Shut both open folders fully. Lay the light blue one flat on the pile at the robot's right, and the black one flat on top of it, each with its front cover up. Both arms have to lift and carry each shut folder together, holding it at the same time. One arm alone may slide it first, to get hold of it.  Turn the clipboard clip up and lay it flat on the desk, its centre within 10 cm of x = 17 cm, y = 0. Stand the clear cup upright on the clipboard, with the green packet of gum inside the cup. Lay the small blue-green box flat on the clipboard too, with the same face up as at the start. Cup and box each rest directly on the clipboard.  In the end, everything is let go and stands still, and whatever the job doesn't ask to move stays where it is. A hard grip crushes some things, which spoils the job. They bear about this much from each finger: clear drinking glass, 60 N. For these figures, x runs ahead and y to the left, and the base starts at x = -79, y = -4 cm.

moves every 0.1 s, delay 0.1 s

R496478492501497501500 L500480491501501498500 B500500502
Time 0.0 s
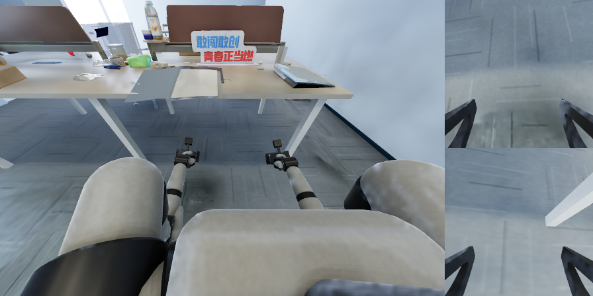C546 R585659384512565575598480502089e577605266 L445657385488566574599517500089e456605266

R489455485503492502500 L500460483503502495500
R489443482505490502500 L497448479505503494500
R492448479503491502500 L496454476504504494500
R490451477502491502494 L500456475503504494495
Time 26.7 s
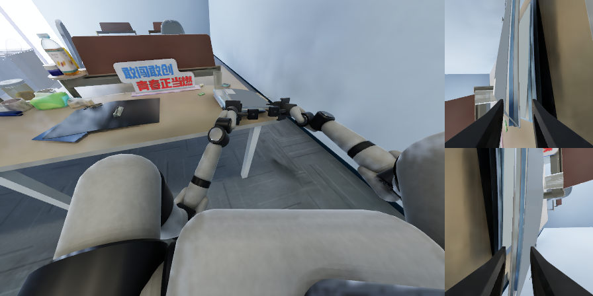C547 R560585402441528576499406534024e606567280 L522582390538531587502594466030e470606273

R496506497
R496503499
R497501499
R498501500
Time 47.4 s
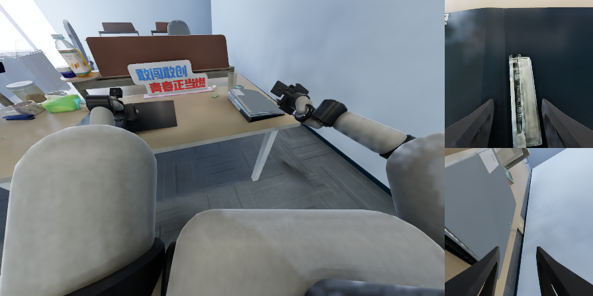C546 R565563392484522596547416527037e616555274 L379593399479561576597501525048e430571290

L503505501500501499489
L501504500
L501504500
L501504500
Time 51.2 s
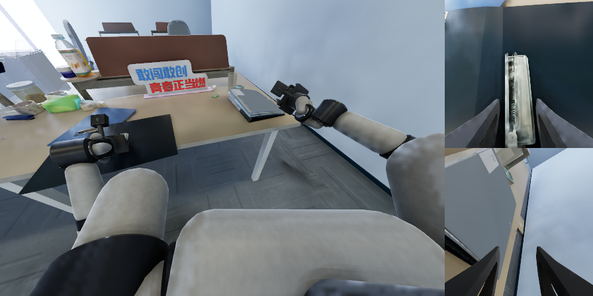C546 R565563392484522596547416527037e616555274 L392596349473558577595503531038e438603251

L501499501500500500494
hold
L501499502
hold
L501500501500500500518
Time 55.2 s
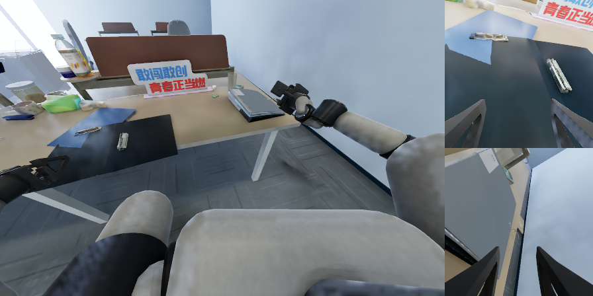C546 R565563392484522596547416527037e616555274 L369581314489528595595476518068e439599224

B492494515
B490492518
B490491519
B489490519
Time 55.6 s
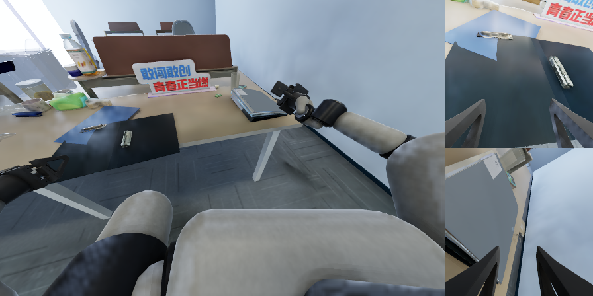C546 R570563392483522596546416527037e622555273 L375581312489528595595476519068e445599223

B489490519
B489490519
B489490519
B489490519
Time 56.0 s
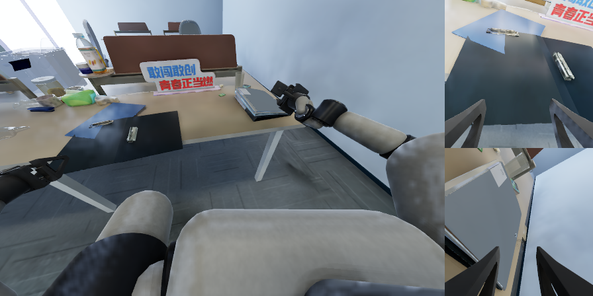C546 R564554389483522596546416527037e616546271 L369573308488528595595476519068e439591220

B490490519
B489490519
B489490519
B489490519
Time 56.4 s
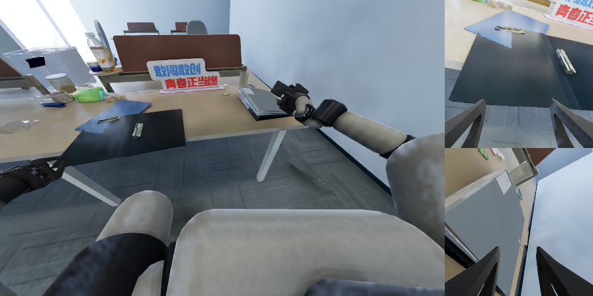C546 R563561391484522596547416527037e615553272 L368579311489528595595476518068e438597222

B492493513
B495495507
hold
hold
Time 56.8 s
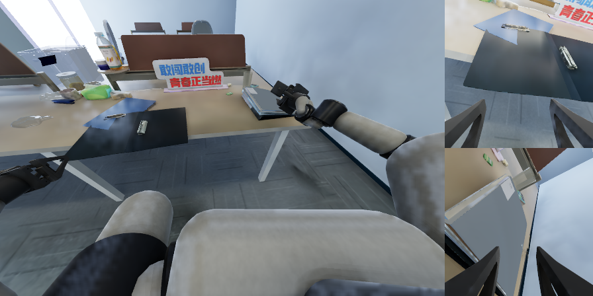C546 R564558391483522596546416527037e616550273 L369577311488528595595476519068e439595223

hold
hold
R492504495501499499500 L498514508504501494500
R484506491502498498500 L495526515507502487500
R486504492502498498500 L497525513505501487500
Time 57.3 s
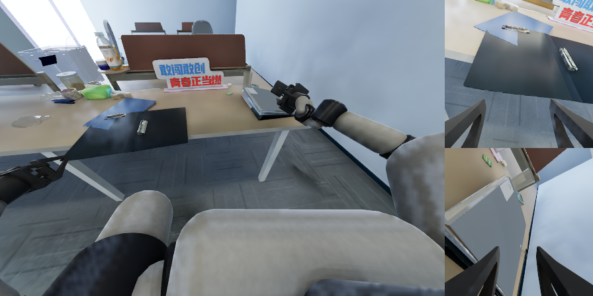C546 R563558391483520596546415526037e616551273 L368580313490526596594471517068e439596224

R485507491501498498500 L496519512506500489500
R484507490503498497500 L495523517507501486500
R484507491 L496524514505501488500
R484507491502498499500 L496517516505501491500
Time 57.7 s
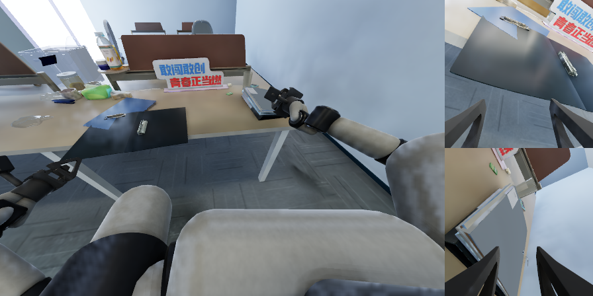C546 R557560387481518596542413525037e616552273 L366590319496520598587453513068e439598230

R479507488503498497500 L494514524506501491500
R473509484502497497500 L495513531503501492500
R476507486502498498500 L494501531
R477505487503498498500 L497483523501502508500
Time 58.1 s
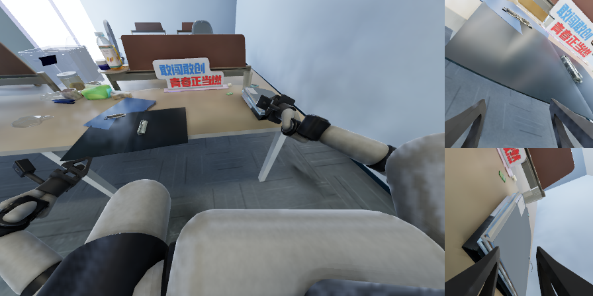C546 R549564382479517596538410524037e614555273 L365596327500514599581441508068e438598236

R475507486503497497500 L501475516501505515500
R475506486503497497500 L509472510501507518500
R477503488504497497500e493515503 L514470508501508519500
R477504488504497498500e492516502 L519470508501508519495
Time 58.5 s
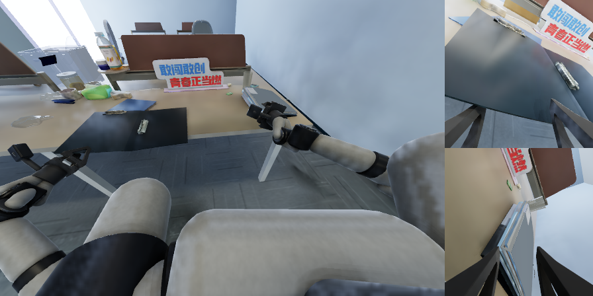C546 R539566377476512596532407520037e612558275 L366585334504511599592460501068e434595236

R476508486502497498500 L520472507502508520495
R476512485501497498500 L525476508503509520493
R477506487503498497500 L526480507502508519500
R478504489503498497500 L530483507502508519495
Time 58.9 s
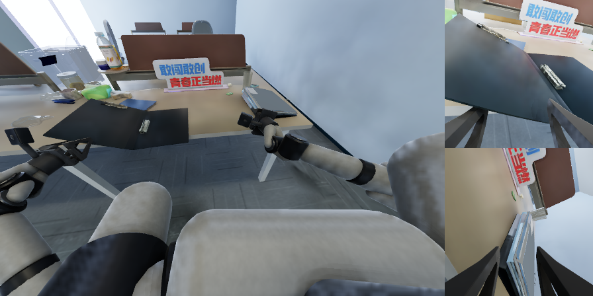C546 R530570371472512595528406520037e609563276 L374575336511509599598486490061e434594232

R477504489503498498500 L534483508503508519500
R479506489504498497500e490514503 L537487509504508519495
R478507488504497497500e489515503 L537490509504507519500
R478509488502498497500 L537494508504507518494
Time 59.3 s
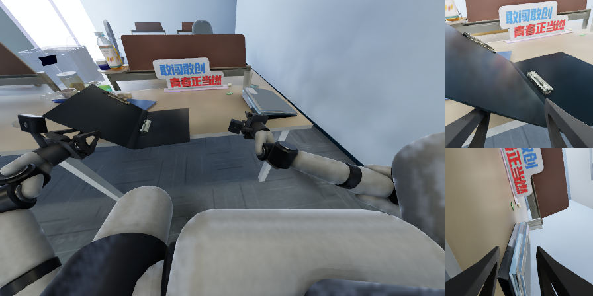C546 R522570367470506595524404514037e606565278 L385568339518508598598511481056e434595229

R478513487500498497500 L536496508504507518500
R477508488502497497500 L534498508505507518494
R478504489503497497500 L535499508506507518500e506505497
R478507488503498497500e487514503 L535502508506506517494e506505496
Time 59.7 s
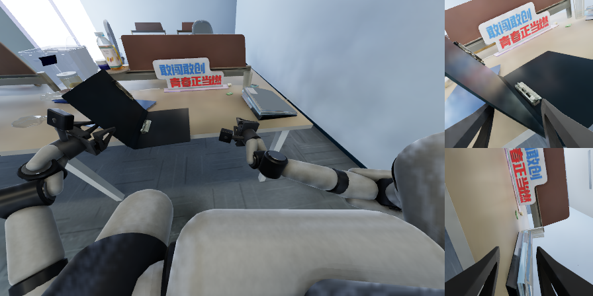C546 R513575361467507594519403514037e601569280 L399565342526507596589537474049e436595226

R477507488503498497500e486517502 L535503507506505517500
R477510487502498498500 L534506507507505518493
R477513486501497497500 L533507508507504518495
R478509488502497497500 L532511508507503518493
